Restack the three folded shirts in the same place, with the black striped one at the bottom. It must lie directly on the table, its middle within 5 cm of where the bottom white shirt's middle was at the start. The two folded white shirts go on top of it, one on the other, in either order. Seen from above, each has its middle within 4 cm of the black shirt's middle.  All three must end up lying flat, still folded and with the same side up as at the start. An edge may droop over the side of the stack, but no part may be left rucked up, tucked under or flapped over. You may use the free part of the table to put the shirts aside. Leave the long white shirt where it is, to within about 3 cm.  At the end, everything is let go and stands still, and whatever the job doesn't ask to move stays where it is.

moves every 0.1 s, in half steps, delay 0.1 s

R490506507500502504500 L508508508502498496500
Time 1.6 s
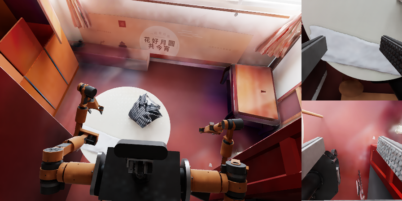C559 R601794364501597524599501489073e616775301 L404788398501600502600499492073e394761345

R477512513500502506500 L515520513504496492500
R451526525501504512493 L532536528507490480500
R432536538501506520493 L547552541508486471500
R417544545502508526488 L559562553510482465500
R407550550502510528493 L568570562512480459500
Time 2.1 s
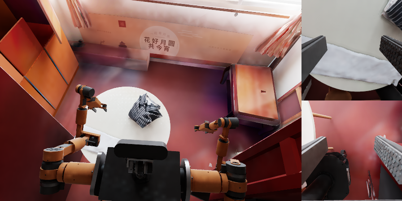C559 R590801370491597524598513483065e608777300 L413796407519598509598481500073e397765341

R403554552502510528490 L567570554514480459500
R401554552502510528494 L565564544514480459500
R401552552502510528490 L562558532514478459500
R403550552502512530493 L557554521514476459500
R403550554502512530489 L554548503513476457500
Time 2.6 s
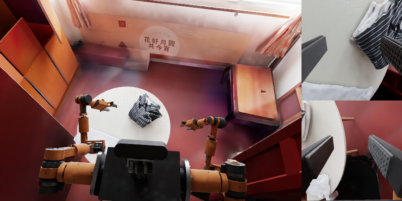C559 R565816384468591527588539473050e591781297 L431811421552580529581443514073e406773327

R403550554502510528494 L551542489515474455500e530540398
R403548552502510528490 L549536475515472455500e527538382
R403550552502512530494 L544534461513472455500
R413544547502510526491 L543532455515472455500
R424536543503508522500 L541532453515472455500
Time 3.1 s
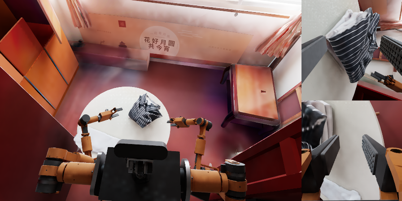C559 R539831398448580531571560464034e576781296 L445819417569546556543412518073e416781300

R450522531503506516495 L550544435508476467500e523506382
R469512520501504510500 L561552420505482480500e517500381
R485504511 L555556417503486486500
R496498504 L548550427501488488500
R500496504 L533534448502492492500e493496442
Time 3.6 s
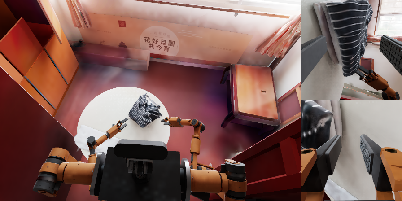C559 R529837403441574534562568461029e571780298 L459829401566523572517403515073e426781275

R500496504 L520520467500494494500e469504456
R500498502 L507516478
L501510490
L502506494
L500504494
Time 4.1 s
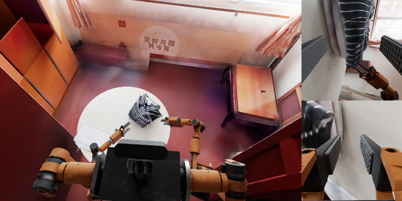C559 R529836403441573534562568461029e571780298 L462833395564520574512402516073e424781268

L500506494
L502506494
hold
L510504507502502500500
L519506517
L532508532504500496500e474510528
L543510542506500494500e468512542
L538508538
L532502536502500498500
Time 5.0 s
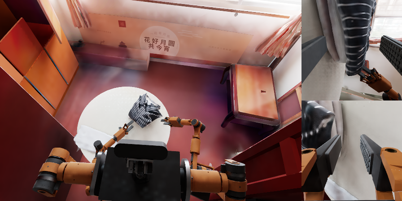C559 R529836403441573534562568461029e571780298 L470835402565516574510401513073e420783274

L530500534e484506533
L530496534e476506528
L526496529
L524494527
L513496515500500500471e479504513
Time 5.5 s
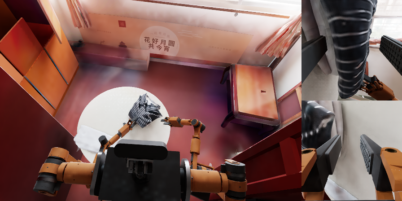C559 R529836403441573534562568461029e571780298 L477835411565515575509401512073e419783282

L504498504500500500471e466506502
L496502498500500500460
L498502496500500500470
L498502496500500502460
L498502498500500500460e472504500
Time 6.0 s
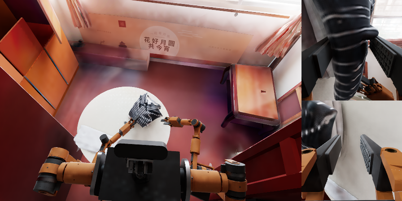C559 R529836403441573534562568461029e571780298 L479833413565514575509401511049e415784284

L500502498500500500460e474504502
hold
hold
hold
hold
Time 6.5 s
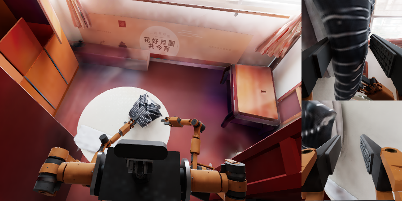C559 R529836403441573534562568461029e571780298 L478833412565514575509401511049e412785284

hold
hold
L498488498
L498476498502500498490
L496456496506500496490
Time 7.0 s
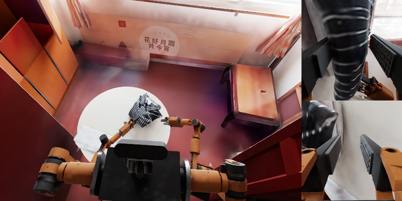C559 R529836403441573534562568461029e571780298 L478833412565515575509401511049e411785283

L496436496508500492490
L482440501508502494490e459502490
L467448510506502496490e448504501
R492506508 L438466528504504498490
R483514515 L418478539502506500490
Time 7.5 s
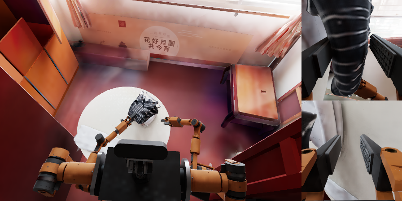C559 R529837404441573535562568461029e571779298 L472819413567507574504400506049e402785281

R471524526 L407482548500506500490
R462532532 L401486550500508500490
R464532530 L411488545502506500490
R469528526 L424488543502504500490e467488550
R479524517e505496516 L452490527
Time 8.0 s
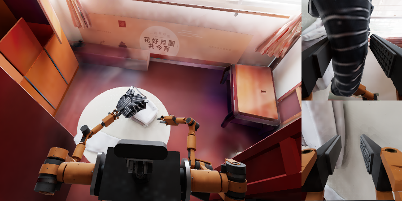C559 R521844410441573535562568461029e569777304 L447816425570507571505400505049e386783293

R485520511e509498510 L471492516500502500490
R494510504 L487496509
L496496504
hold
hold
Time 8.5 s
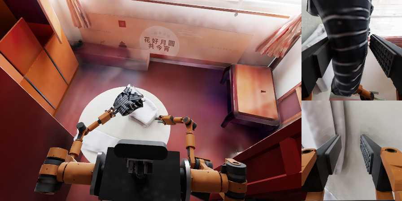C559 R518847412441573535562568462029e569776307 L442815428571507570505400505049e383782298

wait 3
R500502502
R498502504
R498502504
R500502504
R500504504
R498504504
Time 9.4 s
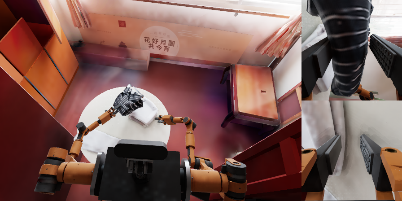C559 R518848413441573534562568462029e569776308 L442815428571507570505400505049e383782298

R498502504
R500502504
R500502504
R498502504
R498504504
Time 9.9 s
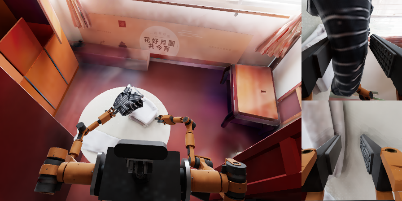C559 R517849414441573534562568462029e569775309 L442815428571507570505400505049e383782298

R500500500
R500500500
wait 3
R500502500
R500504500
R500506500
